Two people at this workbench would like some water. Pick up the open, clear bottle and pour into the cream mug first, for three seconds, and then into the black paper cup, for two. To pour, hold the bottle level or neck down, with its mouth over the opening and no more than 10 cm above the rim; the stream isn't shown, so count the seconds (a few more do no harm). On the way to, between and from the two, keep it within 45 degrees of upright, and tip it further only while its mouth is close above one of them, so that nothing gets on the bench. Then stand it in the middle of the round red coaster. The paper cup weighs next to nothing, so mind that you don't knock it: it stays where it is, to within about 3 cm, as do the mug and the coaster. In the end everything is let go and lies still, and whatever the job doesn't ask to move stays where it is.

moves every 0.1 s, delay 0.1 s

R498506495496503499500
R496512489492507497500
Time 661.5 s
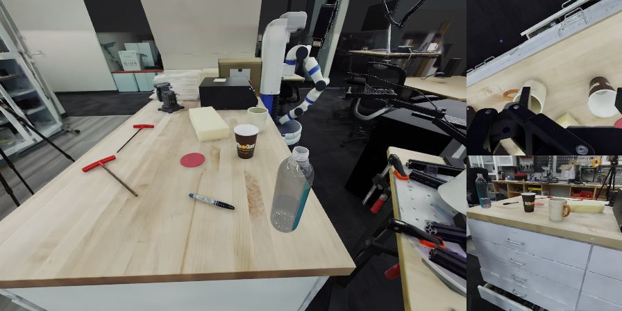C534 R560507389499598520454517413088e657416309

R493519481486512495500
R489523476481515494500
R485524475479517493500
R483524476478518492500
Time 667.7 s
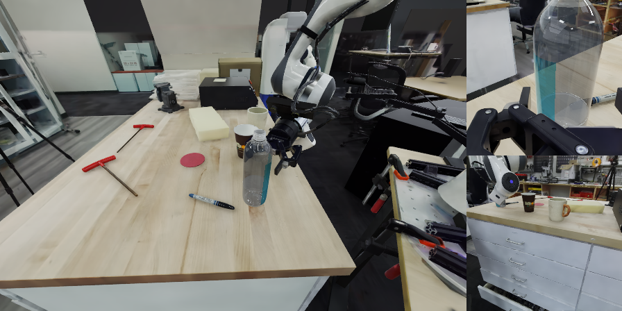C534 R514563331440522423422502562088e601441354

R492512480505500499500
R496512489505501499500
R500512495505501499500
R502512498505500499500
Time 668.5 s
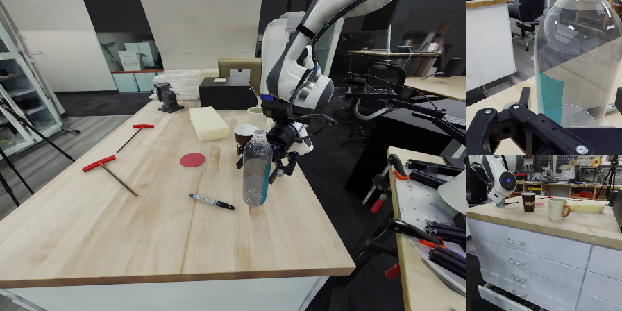C534 R512565327440525424422501562088e599441352

R502505497501500500460
R501502498500500500460
R501501500500500500460
R501490501500500500460
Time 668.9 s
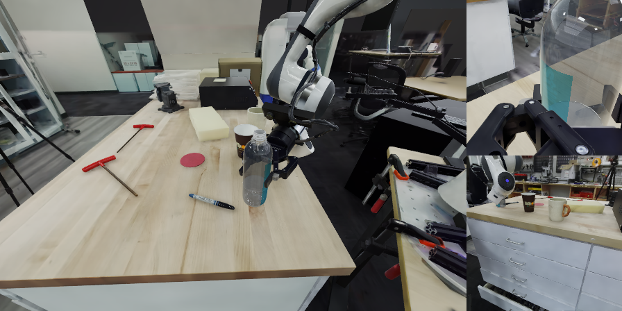C534 R512566326440526424422500562066e599441351

R501479502500500500460
R505465509500504500460
R508452517499508499490
R508456516498507499490
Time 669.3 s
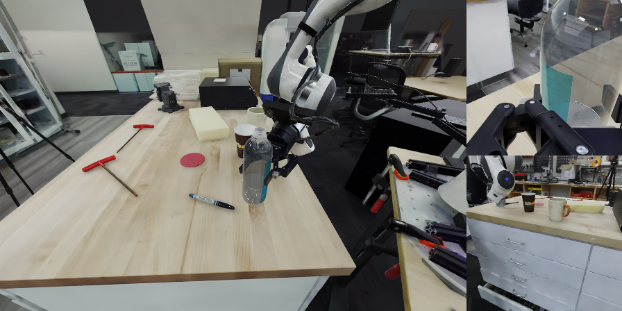C534 R512561328438526426423499564066e602438350

R508466512498505498490
R507477506498503498490
R504485502497502498490
R502489501497501499490
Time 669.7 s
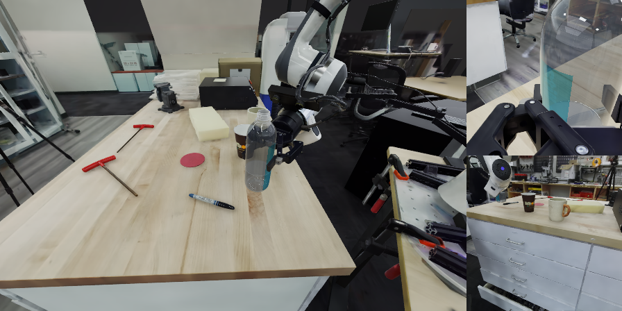C534 R514556330436527428425499566066e606433347

R501490502497501499490
R500490503
R500491502
R500492500
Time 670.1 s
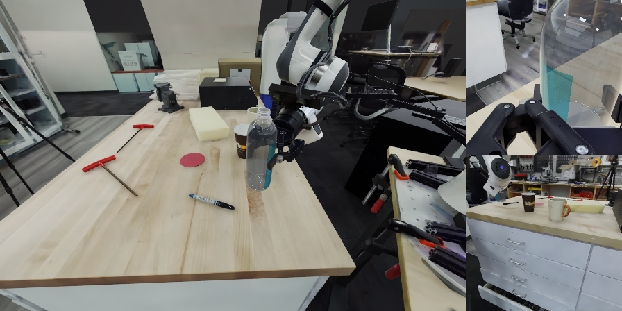C534 R514555331435527429426501567066e607433347

R501495498
R501497497
R501499498
hold
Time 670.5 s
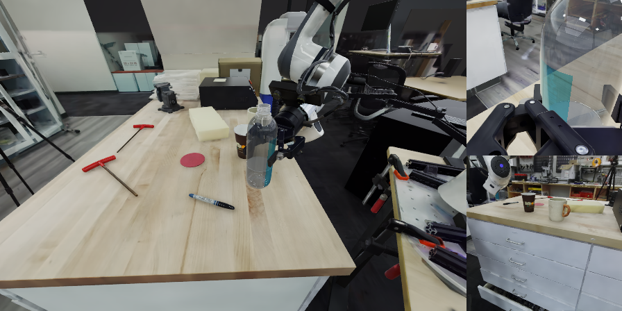C534 R514553330435526428426501567066e608432346

hold
hold
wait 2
R506501513500502500490
R513500527500504500490
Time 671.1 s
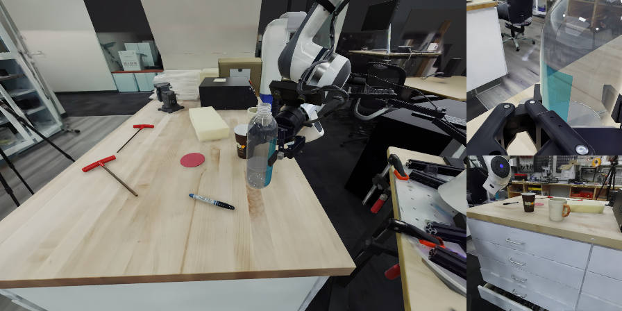C534 R514553331435525428426501568066e608432347

R514500528500504500490
R519498535500506499490
R521497538499506499490
R523496540499507498490
